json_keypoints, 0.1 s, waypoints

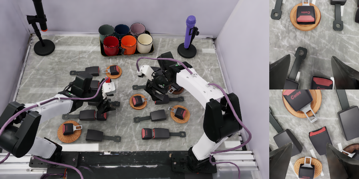R 306 -129 110, 12 43 -90, 95 -31 -2, 62. L 258 69 100, 20 -86 -46, -97 -24 2, 73. Camera -165 12 963, 49 -4 -87, 2 -100 6
{"right": {"points": [291.9, -180.6, 217.1, 266.9, -116.8, 110.3, 345.4, -142.0, 108.7]}, "left": {"points": [233.9, 172.3, 154.9, 213.0, 57.6, 100.4, 303.1, 79.5, 98.7]}}

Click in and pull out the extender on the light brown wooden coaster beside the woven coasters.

{"right": {"points": [301.6, -210.5, 204.9, 273.6, -132.2, 109.3, 353.9, -146.1, 109.1]}, "left": {"points": [257.4, 117.4, 168.5, 240.4, 0.9, 116.3, 330.7, 25.3, 116.3]}}
